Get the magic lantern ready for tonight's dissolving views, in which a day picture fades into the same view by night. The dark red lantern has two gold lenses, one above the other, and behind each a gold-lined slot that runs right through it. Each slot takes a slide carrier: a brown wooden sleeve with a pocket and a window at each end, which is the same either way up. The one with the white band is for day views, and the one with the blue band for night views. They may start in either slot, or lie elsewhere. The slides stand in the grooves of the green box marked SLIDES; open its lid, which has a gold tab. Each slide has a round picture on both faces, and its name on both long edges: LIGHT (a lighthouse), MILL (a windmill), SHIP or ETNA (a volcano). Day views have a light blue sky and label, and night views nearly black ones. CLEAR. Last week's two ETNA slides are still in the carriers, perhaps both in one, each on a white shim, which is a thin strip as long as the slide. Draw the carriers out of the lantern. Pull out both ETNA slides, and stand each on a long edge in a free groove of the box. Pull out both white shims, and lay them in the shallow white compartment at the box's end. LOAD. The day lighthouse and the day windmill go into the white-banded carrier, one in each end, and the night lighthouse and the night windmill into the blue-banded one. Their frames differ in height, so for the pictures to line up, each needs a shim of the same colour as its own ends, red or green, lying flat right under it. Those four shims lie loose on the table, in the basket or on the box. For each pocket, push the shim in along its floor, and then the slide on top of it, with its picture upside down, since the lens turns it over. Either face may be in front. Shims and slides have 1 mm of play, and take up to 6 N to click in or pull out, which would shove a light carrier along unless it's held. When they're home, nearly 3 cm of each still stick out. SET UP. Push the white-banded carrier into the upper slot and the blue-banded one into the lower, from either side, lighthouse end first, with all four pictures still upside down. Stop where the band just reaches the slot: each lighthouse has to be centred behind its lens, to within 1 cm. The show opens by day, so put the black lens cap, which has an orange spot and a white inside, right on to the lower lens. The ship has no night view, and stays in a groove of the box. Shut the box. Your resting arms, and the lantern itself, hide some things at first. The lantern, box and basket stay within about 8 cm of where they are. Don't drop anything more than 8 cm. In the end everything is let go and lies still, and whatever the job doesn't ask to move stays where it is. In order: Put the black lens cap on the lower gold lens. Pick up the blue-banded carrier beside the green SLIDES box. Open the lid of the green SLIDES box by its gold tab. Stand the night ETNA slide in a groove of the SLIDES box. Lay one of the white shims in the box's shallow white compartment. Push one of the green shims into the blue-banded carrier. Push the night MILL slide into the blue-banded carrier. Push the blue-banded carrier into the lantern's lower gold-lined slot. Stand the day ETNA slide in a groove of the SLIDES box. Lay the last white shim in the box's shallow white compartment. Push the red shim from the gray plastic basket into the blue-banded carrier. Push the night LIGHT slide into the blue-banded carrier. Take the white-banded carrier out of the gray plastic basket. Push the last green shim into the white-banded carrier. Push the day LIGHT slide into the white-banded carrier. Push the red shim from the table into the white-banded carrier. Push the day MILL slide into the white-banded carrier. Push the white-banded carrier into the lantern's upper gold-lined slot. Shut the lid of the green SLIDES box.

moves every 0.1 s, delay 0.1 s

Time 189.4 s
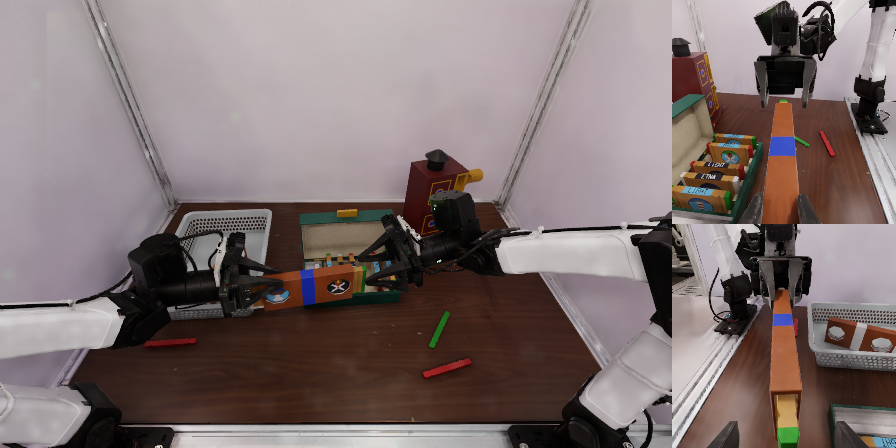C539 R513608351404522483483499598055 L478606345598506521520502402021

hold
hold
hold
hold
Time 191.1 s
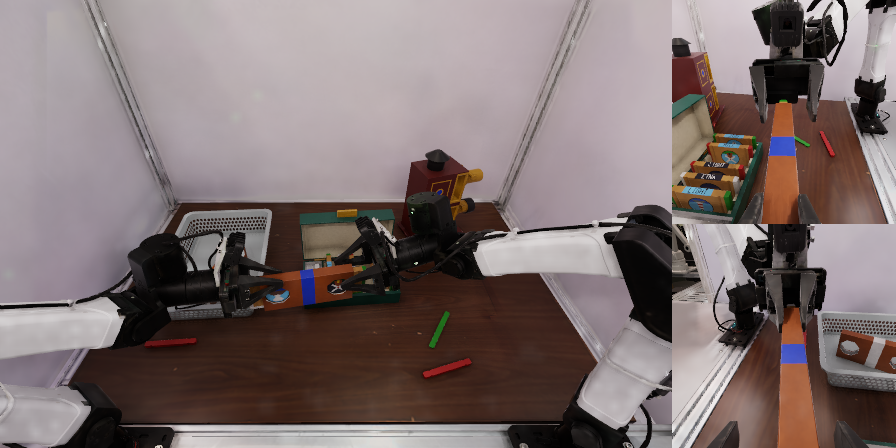C539 R501607348404520479479500598055 L478606345598506521520502402021

R490503504502503501500
R493502506502503501500
R495502507502503500500
R496501507502503500500
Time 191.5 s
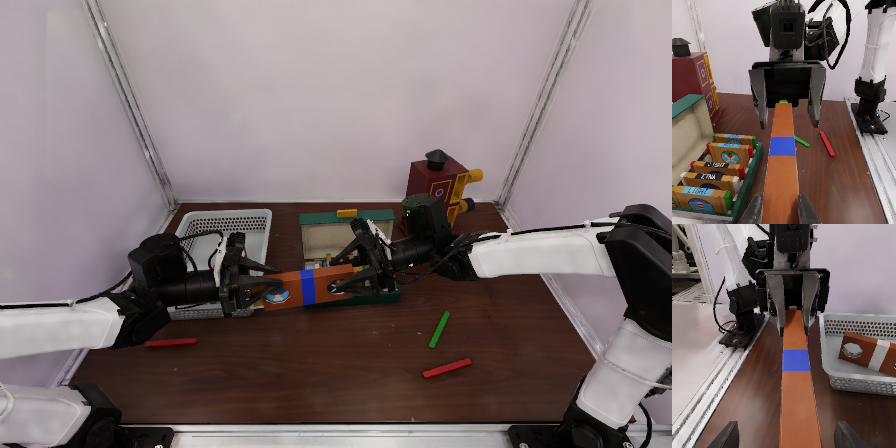C539 R500607347404520479478500598055 L478606345598506521520502402021

R496502506502503500500
R497504505501503500500
R497504505501503500500
R498503503
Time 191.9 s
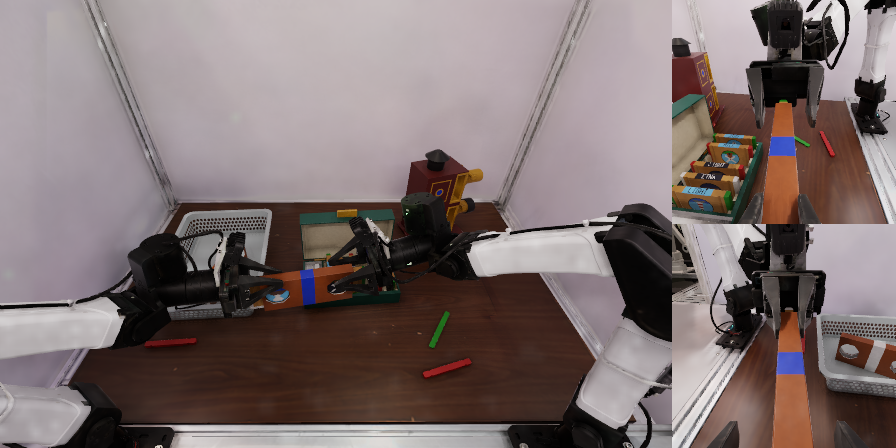C539 R499607348404520480480499598055 L478606345598506521520502402021

R499501501
hold
hold
R501502499
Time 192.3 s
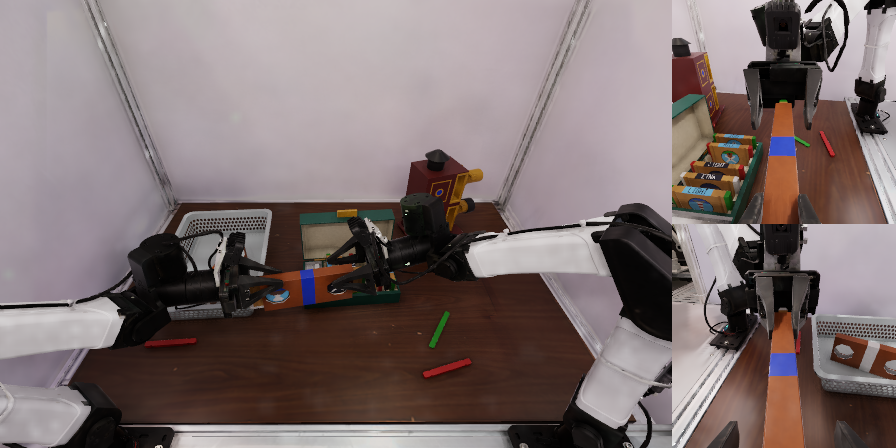C539 R498607349404520482481498598055 L478606345598506521520502402021

R501502499
R501502499
R501502499
R501502499
R501502499
R501502499
R501502499
R501502499
R501502499
R501502499
hold
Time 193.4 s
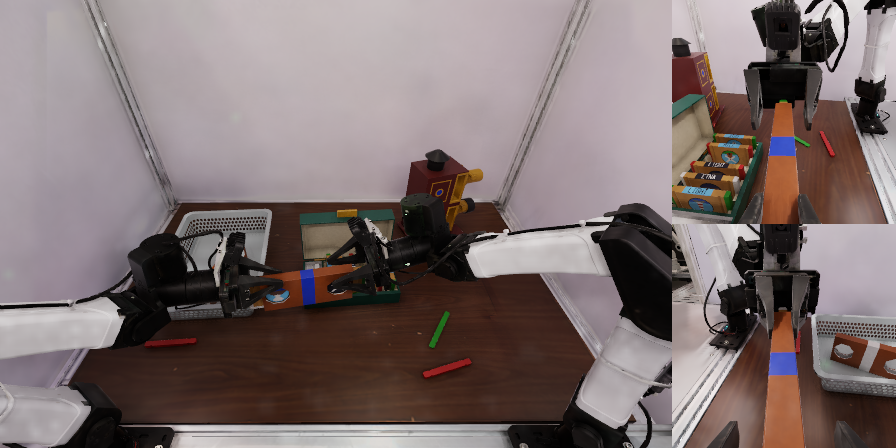C539 R499607349404520482481498598055 L478606345598506521520502402021

R501500499500500499460
R501500499500500500460
R500499500500500500461
R500499500500500500480
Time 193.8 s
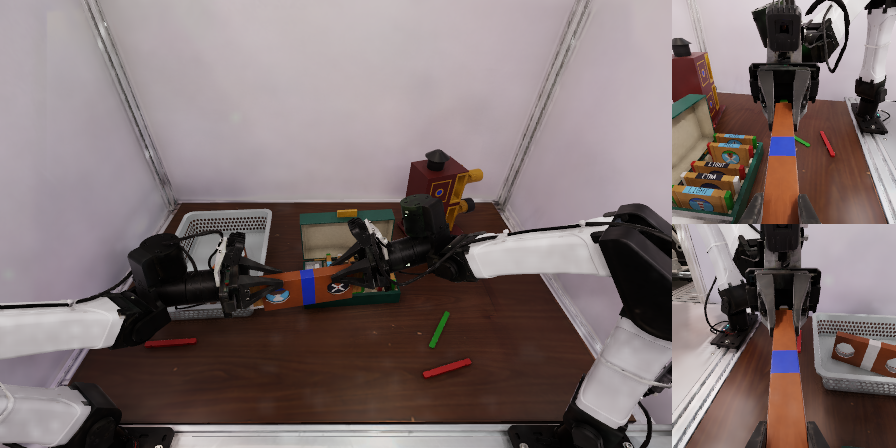C539 R499608349404520482481499598021 L478606345598506521521502402021

R500499500500500500480
R500499500500500500480
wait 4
L500500498500501500522
L501500497500502500522
L491504491499504501520
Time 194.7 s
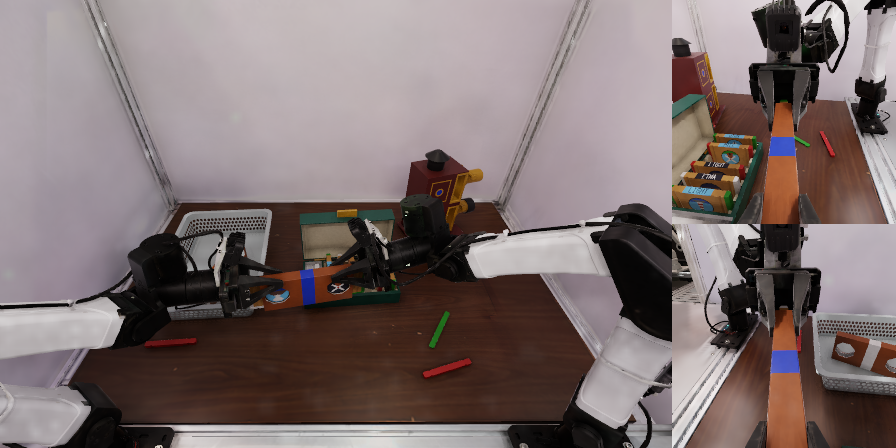C539 R499609349404521482481501598021 L478606344598506520520503402041

R500496501 L481509486496506503500
R499494501503500502490 L468511483495506503500
R499494501503500502490 L458514482494505504500
R499494501503500502490 L460517481493505504500
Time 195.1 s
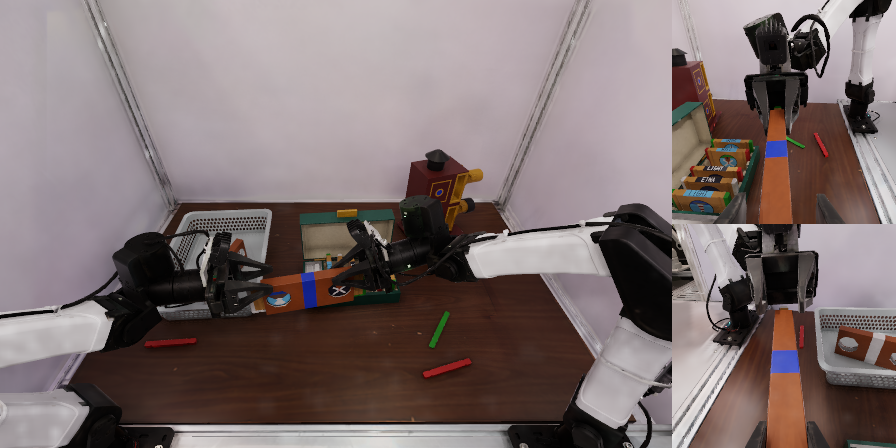C539 R499609348404522481481502598021 L471603342598503517517505402042

R499494501503500502490 L461515487495501504500
R499494501503500502490 L461513494497497503500
R499494501503500502490 L471513497496497503500
R513500500504501503490 L489518500496498504500
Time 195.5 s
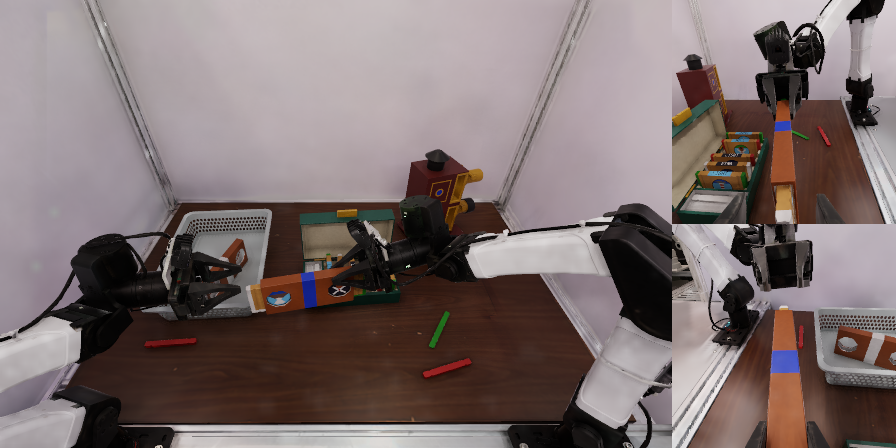C539 R499609349404522482482501598021 L458602342597502522522510403042

R527505499504502503490 L507523502494500505500
R538510497504503503490 L513524506494499505500
R543509498504504503490 L523528510494500506500
R542505498505503504490 L529530514496499507500
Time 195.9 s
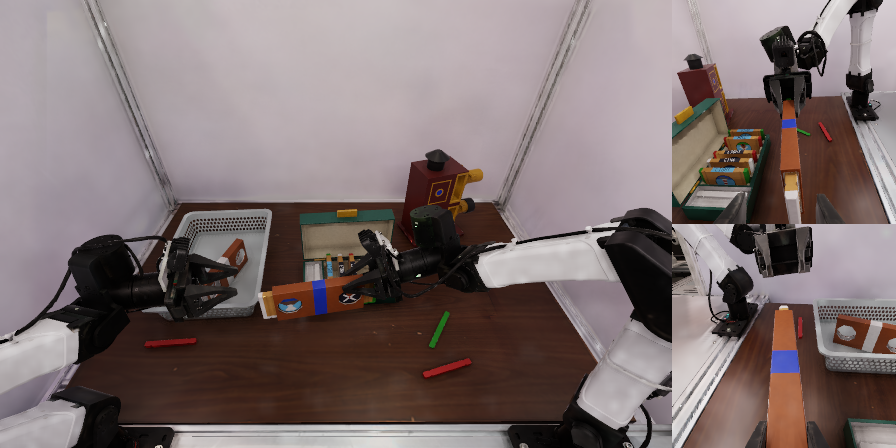C539 R508615348404523487486500599021 L461605341598505519518509402042

R541505495504501504490 L536530515498500508500
R531503494503499503490 L527520515501499506500
R531505494502499502490 L527514517503499506495
R532508493502499502490 L529512516504500505494
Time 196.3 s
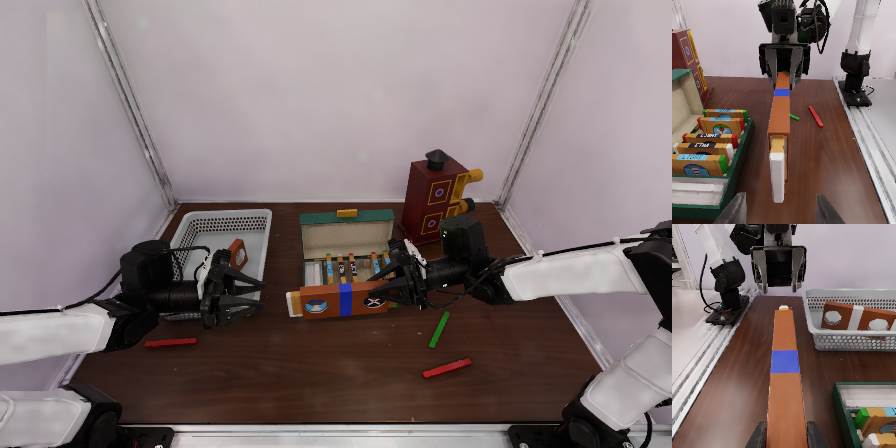C539 R518618348403522492491498600021 L471615343598513513513504401040

R539513491501500502490 L536519515501502507500
R533511492 L530519510500502506500
R533511493500500501490 L529518512500501506500
R531510494499501501490 L528515512501501505500
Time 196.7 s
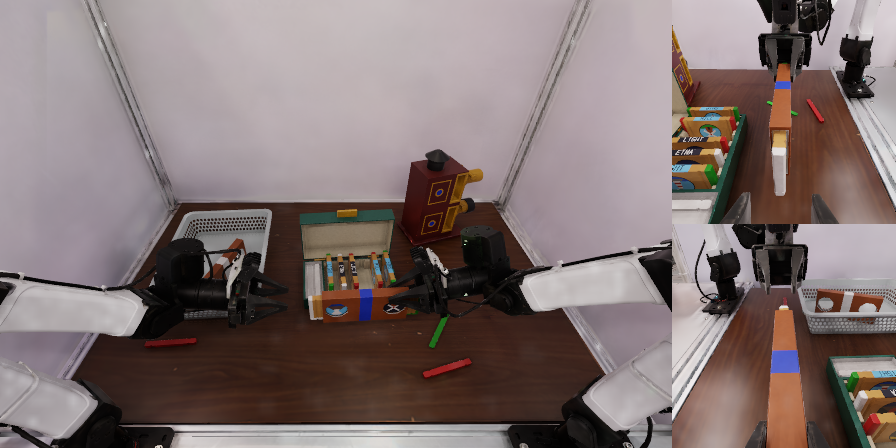C539 R528622348403522496496497600021 L480622345598519508508503400036

R534512494498502501490 L531515512501501506500
R531513494497502500490 L527515510500501506500
R520509492497499501490 L517510509501499504500
R511505491497497501490 L514508506500499503500
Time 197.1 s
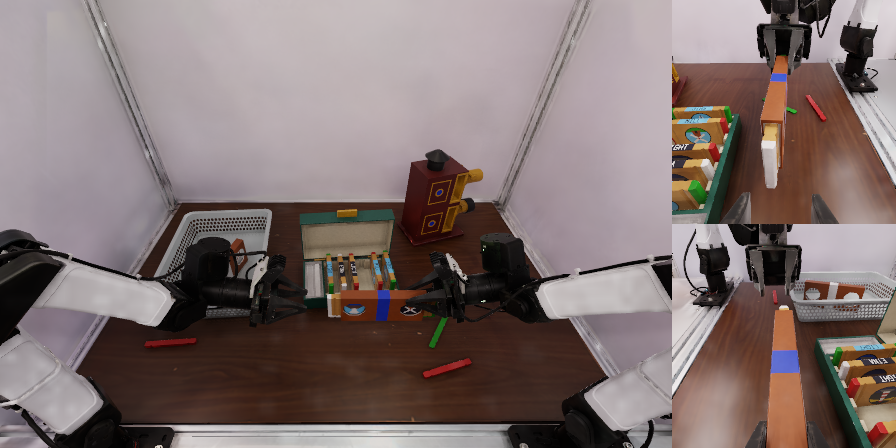C539 R538625349403523504503496600021 L489625346597522505504503400036

R505503489496496501490 L513508504500499503500
R503501490496496501490 L515506502
R503501490495496501490 L514505503499500502500
R503502490495496501490 L512504504
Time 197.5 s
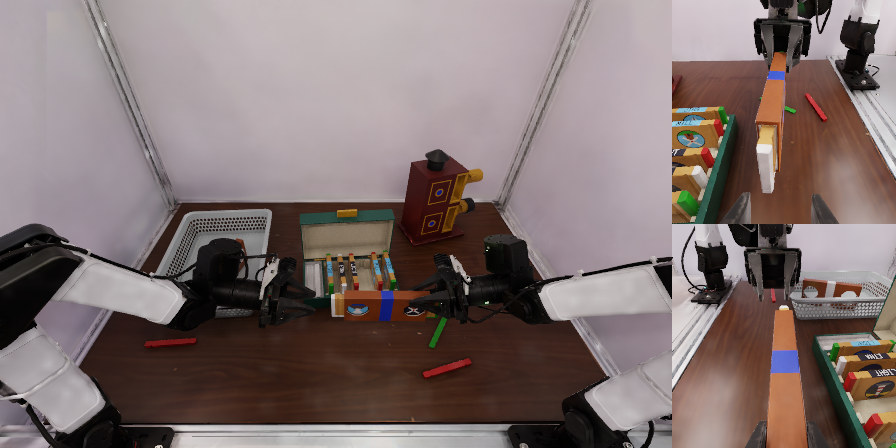C539 R538625348403522503502495600021 L493627346597523503502504400036

R503502491495497501490 L511505504
R503503494496498500490 L511504503
R502501497 L511505502498499502500
L509504504497499502500
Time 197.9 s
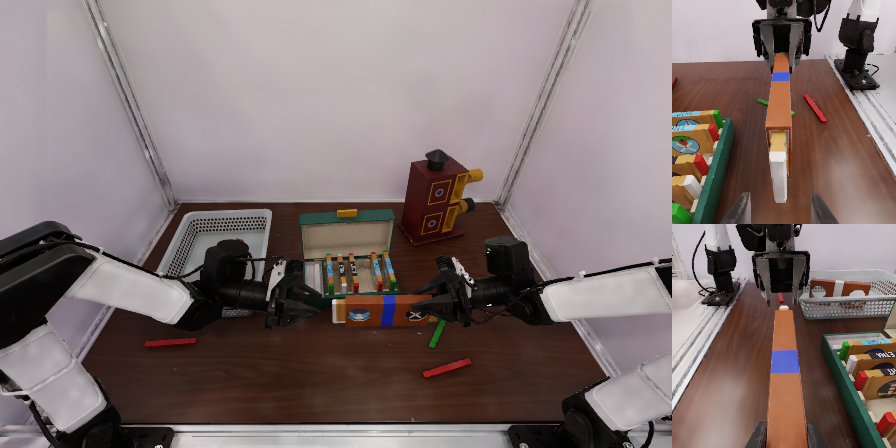C539 R539626346402522500500500600021 L495628345597524502501504400036

L506503505497498502500
L503502505497498502500
R499499502 L502502503498498502500
R499498502 L502502503498498502500
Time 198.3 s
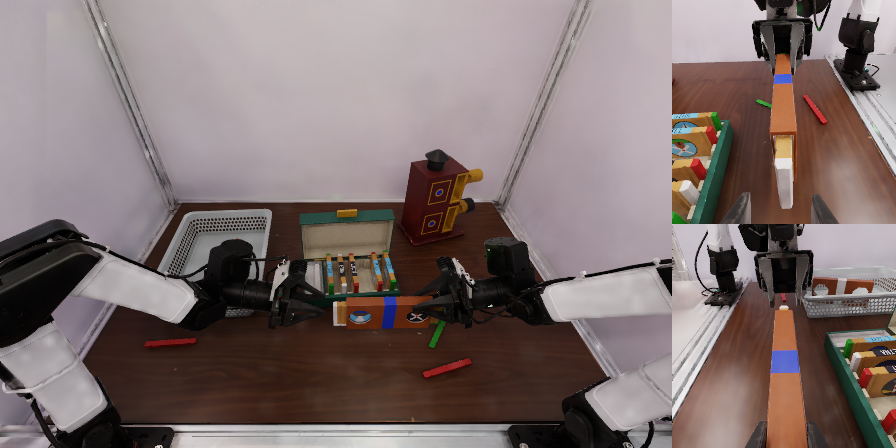C539 R539626346402522499499501600021 L496628346597524502501504400036

R499498502 L502502503498498502500
R499498502 L502503503497498502500
R499499502 L501504501497499502500
R499499502 L500505500497499502500
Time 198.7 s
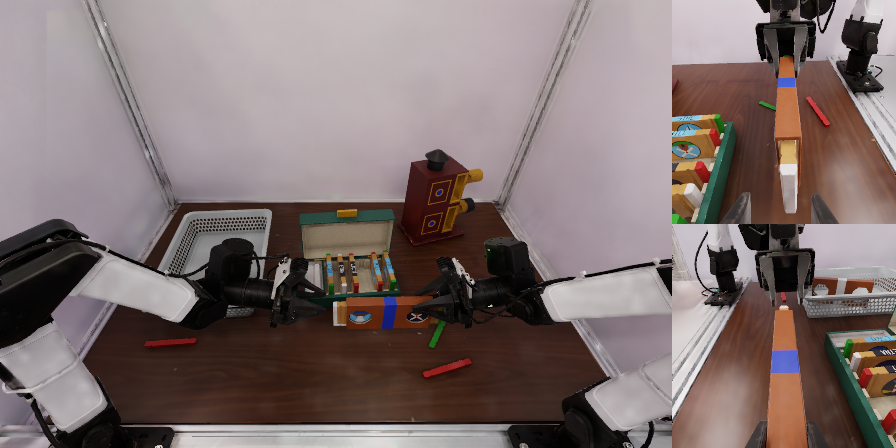C539 R539626346402522499499501600021 L497627347597524503502504400036

R499499502 L499505499498500502500
R499499502 L500504499
R499499502 L500503499
R499499502 L500501500
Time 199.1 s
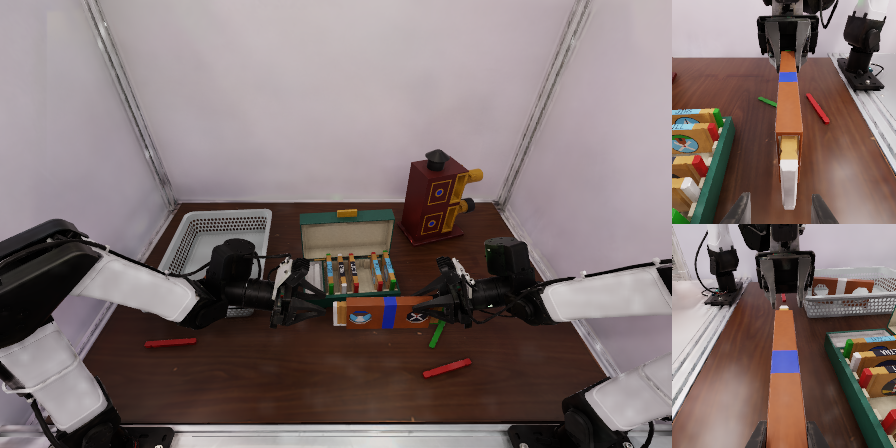C539 R539626346402522499499501600021 L497629347597526503503502400036

R499499502
R500499502
R500499502
R500499502
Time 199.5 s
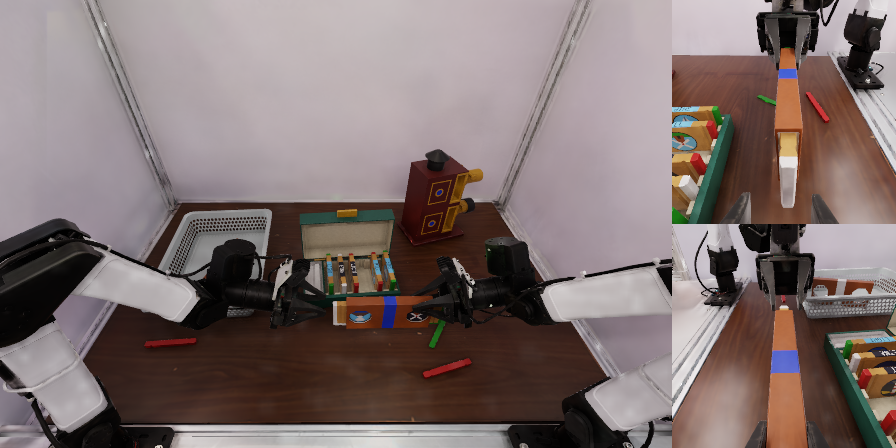C539 R539626346402522499499500600021 L497629347597526503503502400036

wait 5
L506498501500499499500
L512498501
L511498501
L512498502
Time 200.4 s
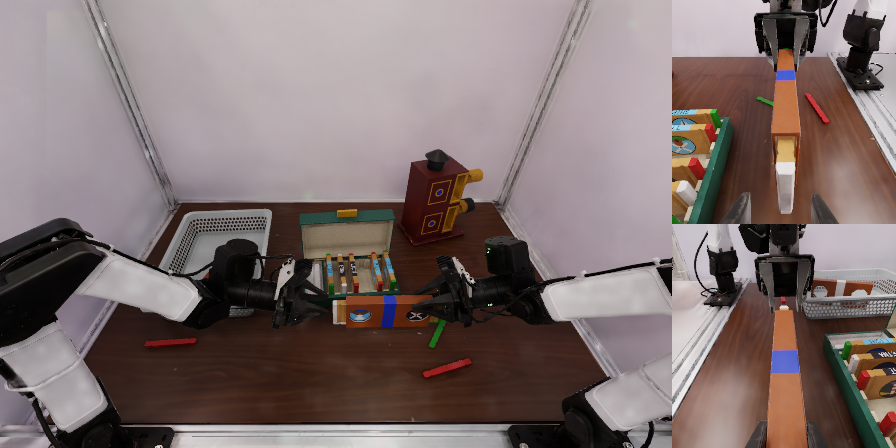C539 R539626346402522499499500600021 L499629346597526502501502400036

L510498503
L512498503
L509499502
L508499502
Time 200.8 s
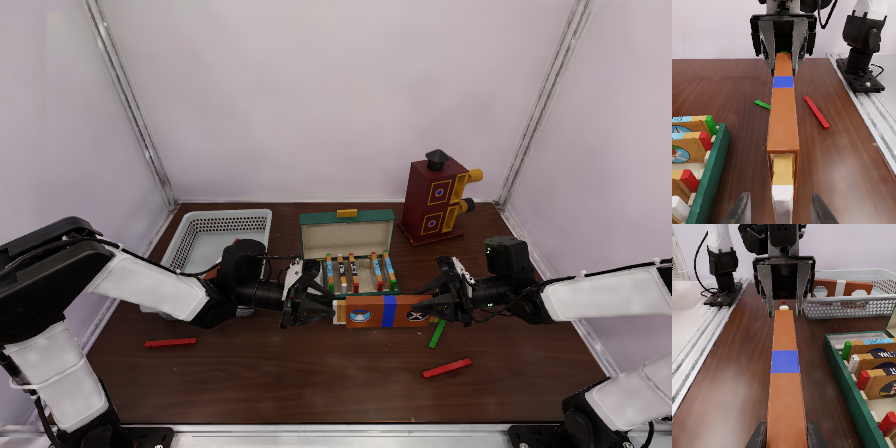C539 R539626346402522499499500600021 L502629346597526502501502400036

L507498502
L509498501
L510498500499499499500
L507498501
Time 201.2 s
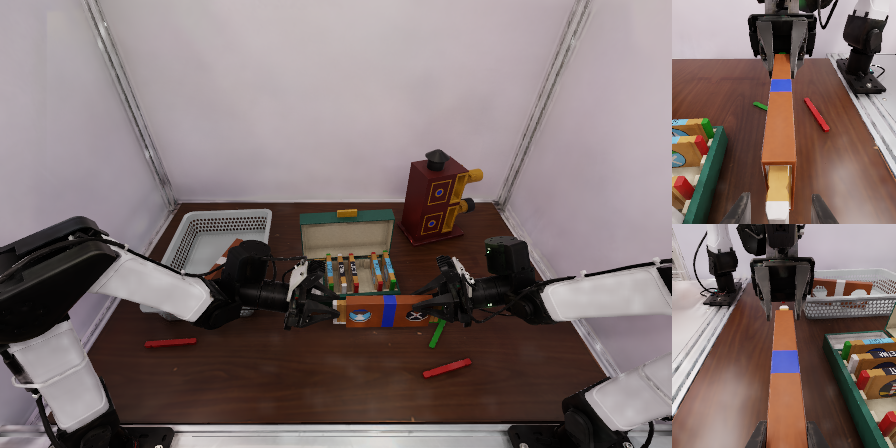C539 R539626346402522500499500600021 L504629345597526502501502400036

L504498502
L502498503
L501499502
L501499502
L501499502
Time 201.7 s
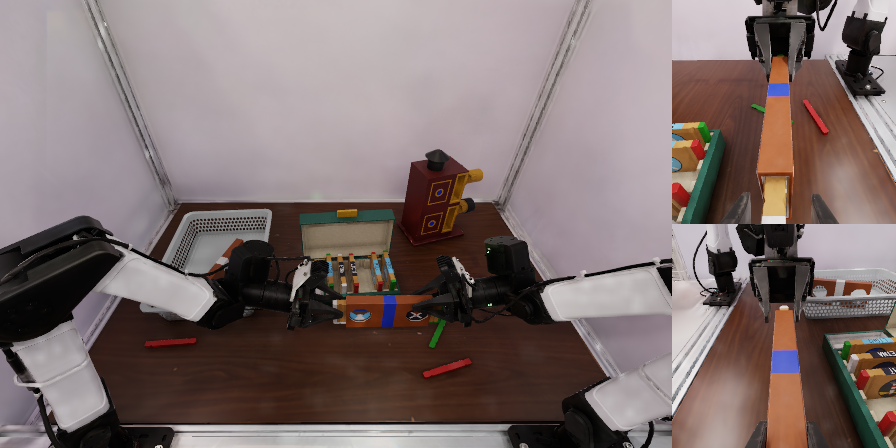C539 R539626346402522500499500600021 L505629345597526502501502400036

L501499502
hold
hold
hold
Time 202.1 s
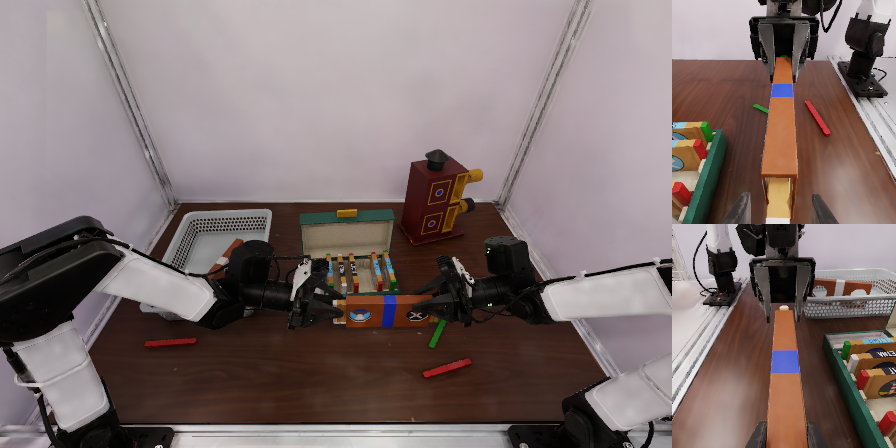C539 R539626346402522500499500600021 L506629346597525503503501400036

hold
hold
hold
L500501500500500500464
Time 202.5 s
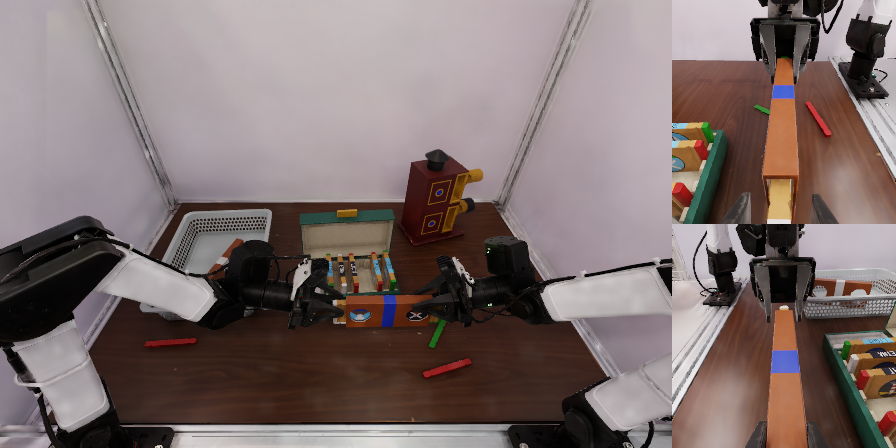C539 R539626346402522500499500600021 L506628346597525503503501400036

L500501500500500500464
L500500500500500500481
L500500499501500500489
L500500499501500500489
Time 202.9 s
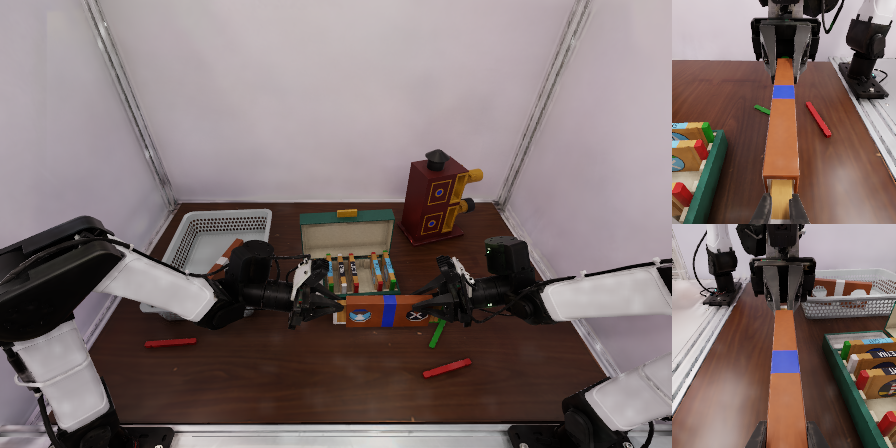C539 R539626346402522500499499600021 L506629346597525503503501400012

L500500499500500500489
R501504500498501499490 L500496500502500498490
R502508501497502498490 L500491501503501497490
R502508501497502498490 L496493502502500498490
R503508501497502498490 L493496502
R503508501497502498490 L490496501
R503508501497502498490 L488495498
R502507501497502498490 L483493497502502498490
R501506500497501498490 L479490496503503497490
R501503500499500499490 L472490494503504497490
R500500499500499500490 L469489492504505497490
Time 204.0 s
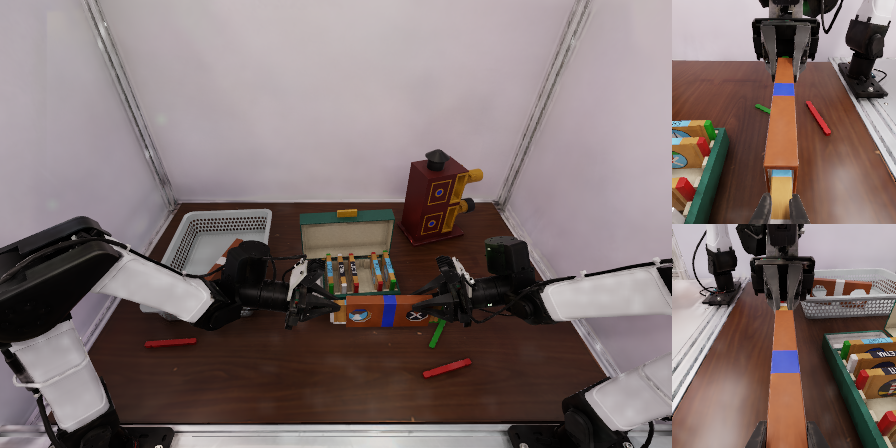C539 R539626346402522500500499600021 L502629346597524503503501400012

L461493491502505499490
L456497489500505501490
L451500489499504502490
L449503488497504503490
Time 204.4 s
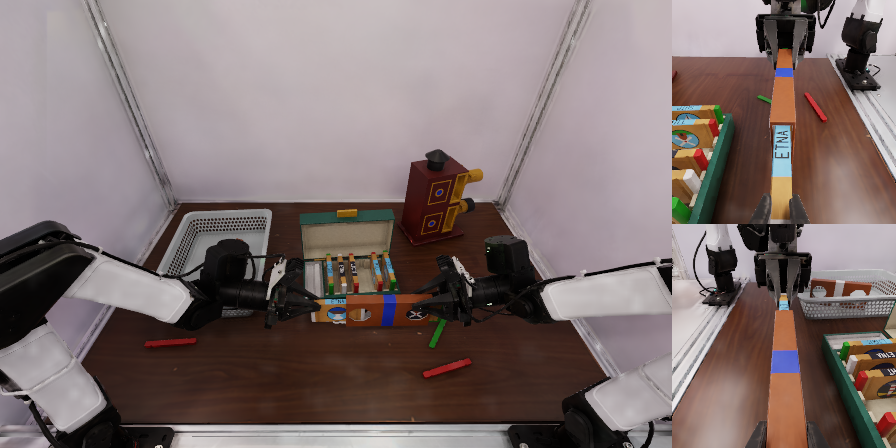C539 R539626347402522500499499600021 L491628346597525503503501400012

L463504488497504502490
L465496492499500501490
L464488495501496499490
L467488495501496499490
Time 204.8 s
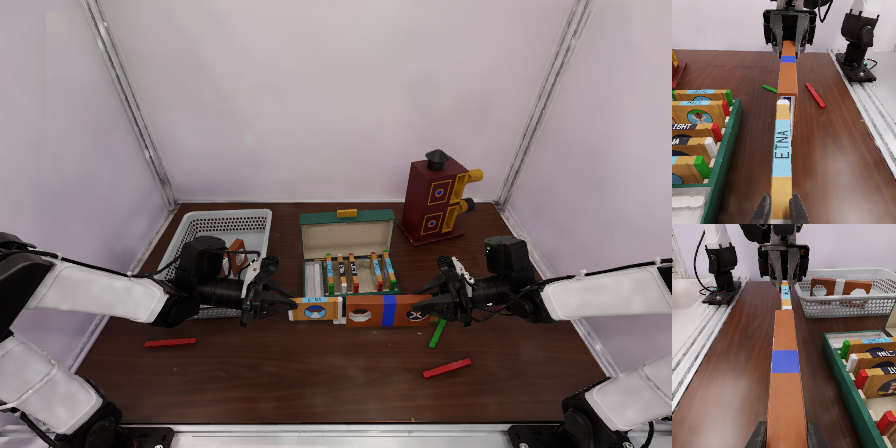C539 R539626346403522500499499600021 L480627347596526506506501400012

R513493502 L479487495500492500490
R526486504499498502490 L493492493496490501490
R532480505500497502490 L498498493494487503490
R533473505501497503490 L501498497492483503490
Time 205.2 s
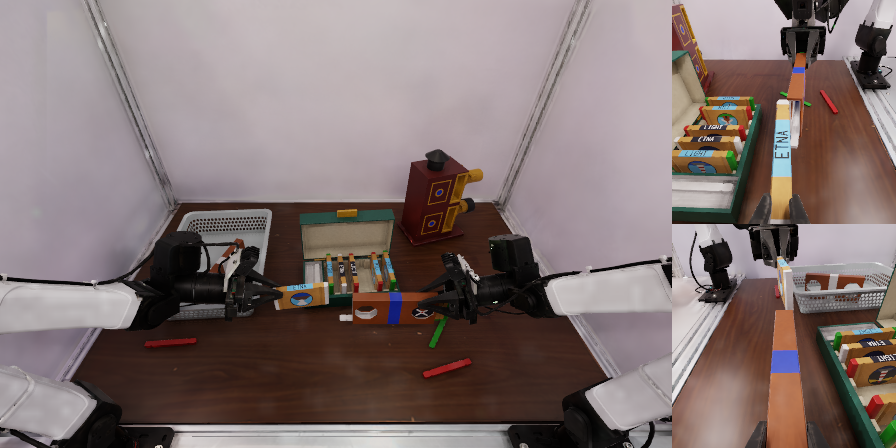C539 R545625351403523504504500600021 L477620348596524516515505401012

R531474501500496503490 L502498502492480503490
R533476501498497503490 L501499505492478503490
R523484495496497503490 L497503506493482503490
R522487494494498503490 L499503509493482503490
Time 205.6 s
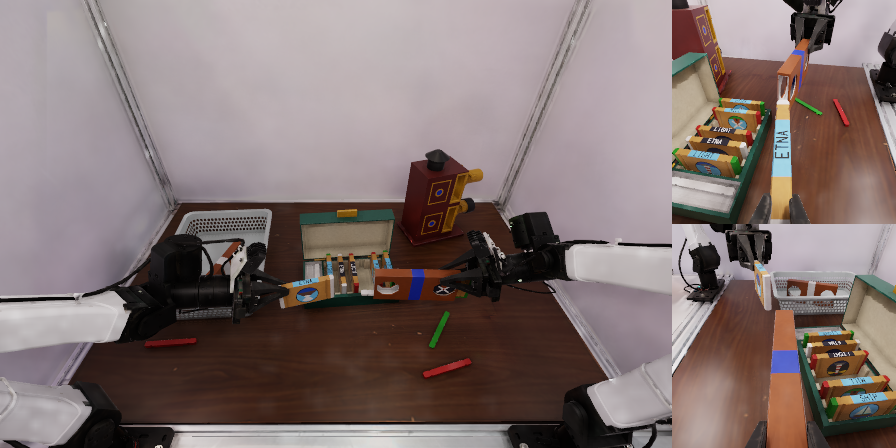C539 R557617358403525508506493600021 L480616347592525529529503404012

R524488493493499504490 L503502512493480503490
R530481501494501504490 L508499512494479502490
R535481509496507505490 L515493515495478501490
R533485508496510506490 L517488523497475501490
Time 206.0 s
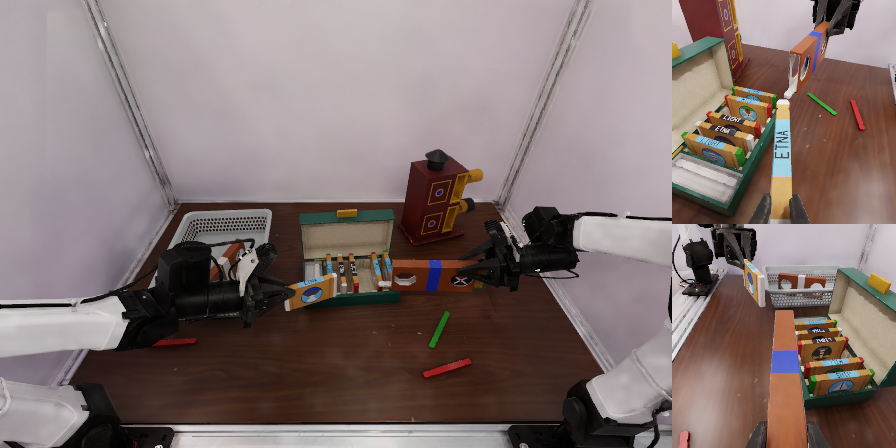C539 R567615363404527511510493599021 L483617347587530540542499409012

R529488507495512507490 L518489527497475501490
R527492510495514507490 L522491529497473501490
R526495513497516507490 L525492531497472501490
R520496510497515507490 L522492528497474501490
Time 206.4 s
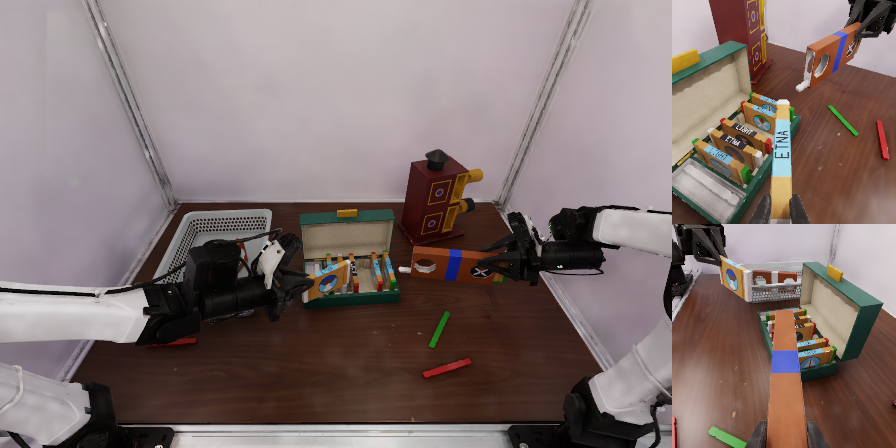C539 R577615367407527525525495597021 L493615353576533555559499419012

R510496503497510507490 L522492529498474500490
R501492500498504507490 L522492530498473500490
R497493498498501507490 L522493528498475500490
R496494495497500507490 L525495527497473501490
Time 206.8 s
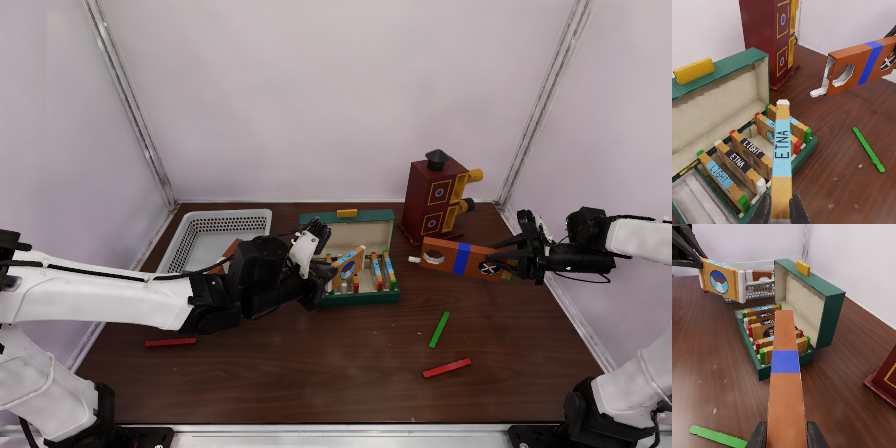C539 R581615370410527534533494594021 L505614360564535569574498433012

R496495493497499507490 L523497527497471501490
R495495492496499507490 L515497523498475501490
R496495492497499506490 L511502521497474502490
R496496493497499505490 L507506521497472504490
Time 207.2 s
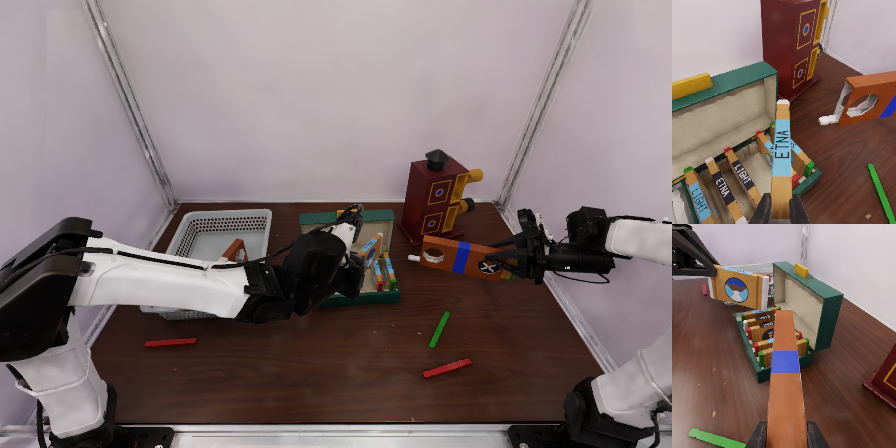C539 R581615369409524533533497594021 L515613365549536579586497449012

R497496495498499503490 L510507521497468504490
R499497498 L508512517496467504490
R499498499 L497520512496466506490
L488522510496465507490
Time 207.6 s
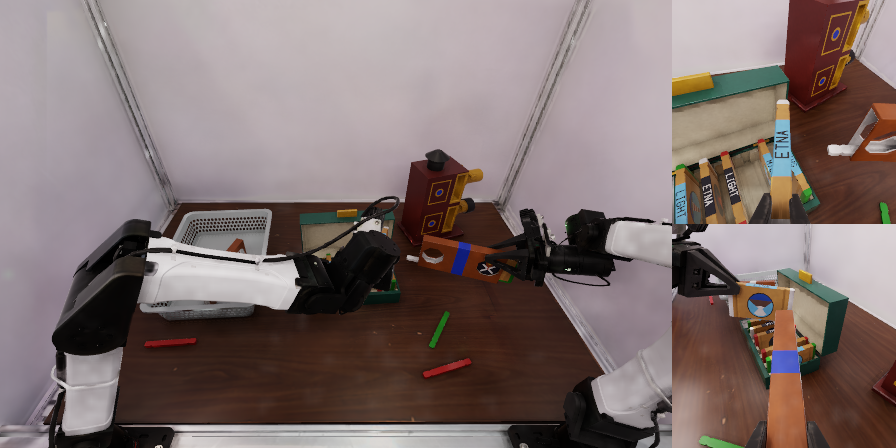C539 R580614368408522532533501594021 L525615370527539588596495472012

L482525510496466508490
L479526509497469508490
L476523507498475509490
L472520506500482509490
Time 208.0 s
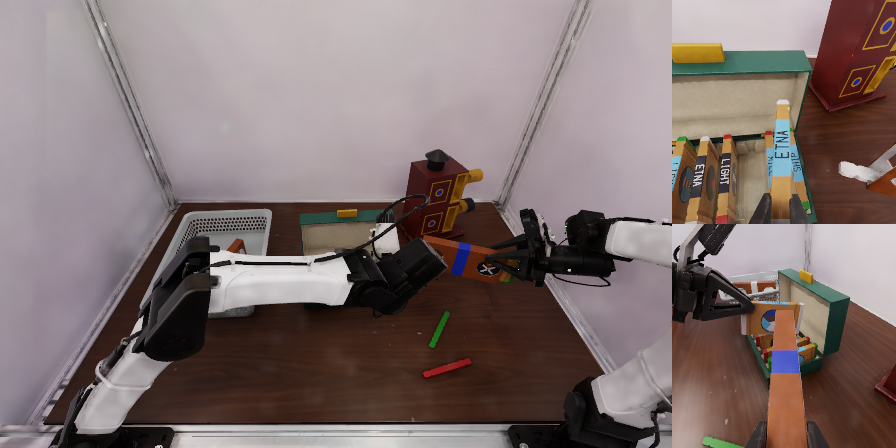C539 R580614368408522532533501594021 L528622374504544590600494498012

R501499502 L473514505501488509490
R501499502 L476507506502492507490
R501499502 L481505507503494506490
R501499502 L483507508503495506490
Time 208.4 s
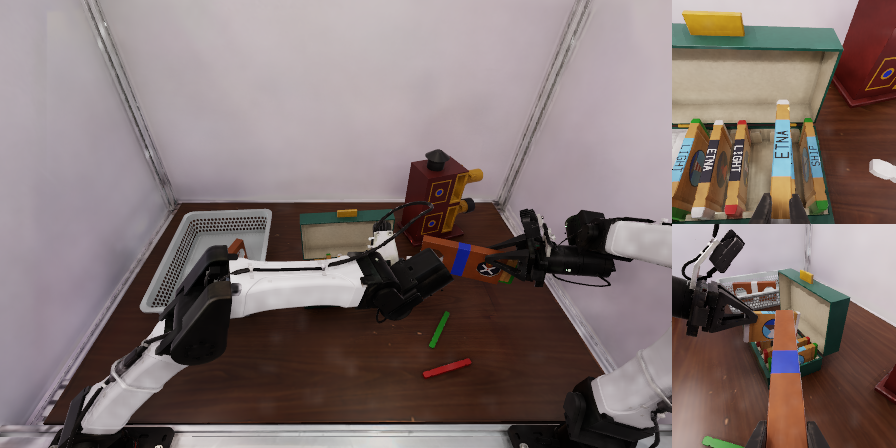C539 R580614368408522532533501594021 L526626374498546589600496504012

L484510507503495507490
L484511509503495506490
L484510509503495506490
R500502500 L484508509503495506490
